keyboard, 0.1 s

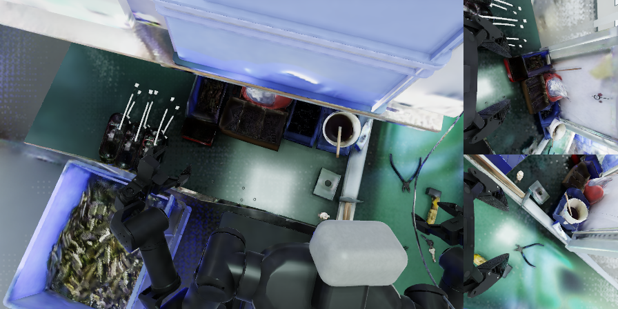R 633 1185 82, -24 80 54, 94 5 34, 92. L -161 1136 247, 49 57 66, 80 0 -60, 92. Camera 1367, 0 98 21, 100 0 0

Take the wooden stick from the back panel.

R> a27 f9 w19 i1 q4
